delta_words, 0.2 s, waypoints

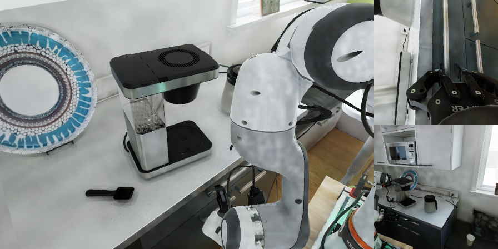R 109 696 470, -10 38 92, 28 90 -34, 33. Camera 810, 0 64 76, 100 0 0

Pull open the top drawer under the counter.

R left 4 down 7 away 14 tipaway 0 close 1
